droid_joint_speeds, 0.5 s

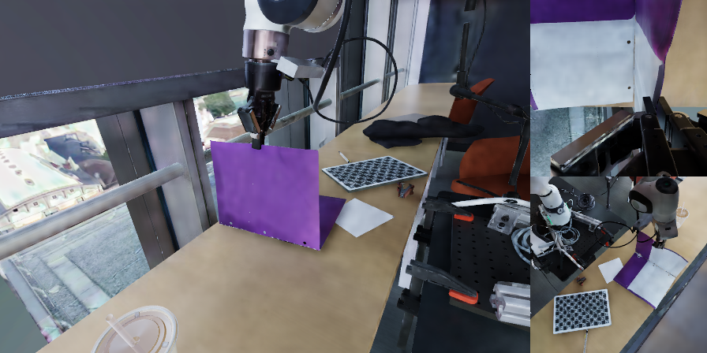R joints 19 25 -8 -99 11 132 0, 681 161 244, 13 12 -99, -10 99 10, 5. Camera 325 586 414, 58 -70 -42, -80 -60 -9

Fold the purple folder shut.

[-0.01, 0.00, 0.01, -0.01, 0.00, 0.00, 0.00, 1.00]
